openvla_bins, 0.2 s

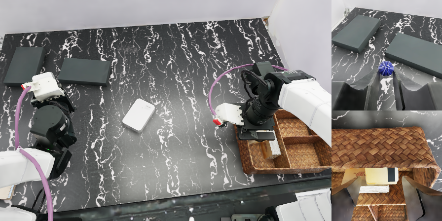R 276 58 702, -5 47 88, -4 -88 47, 63. L -322 -59 667, -40 -80 44, 92 -34 22, 19. Camera 708, 6 -46 -89

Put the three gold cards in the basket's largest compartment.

128 117 115 130 129 137 180 131 141 132 112 133 124 39
